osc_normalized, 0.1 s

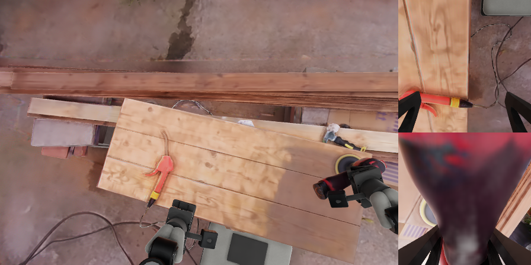R 570 -159 865, 35 14 -93, 75 54 37, 44. L 306 295 901, 1 1 -100, -100 0 -1, 89. Camera 488 191 1652, 12 16 -98, 25 -96 -13

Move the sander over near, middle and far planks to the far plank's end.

[0.001, 0.000, 0.003, 0.000, 0.000, 0.000, 1.00, 0.000, 0.000, 0.000, 0.000, 0.000, 0.000, -0.98]
